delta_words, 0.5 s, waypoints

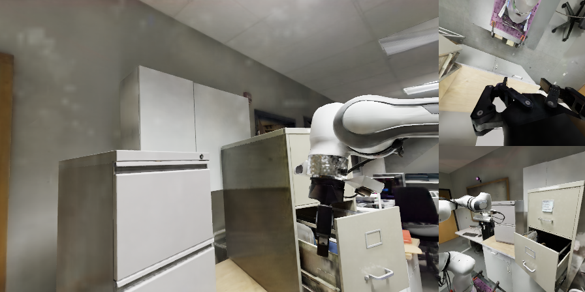R 223 204 503, -20 98 -9, -43 -17 -89, 82. Camera 620, 1 -10 100, 100 5 0

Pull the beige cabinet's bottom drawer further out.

R right 162 up 77 away 155 tipaway 11 ccw 32 tipright 6
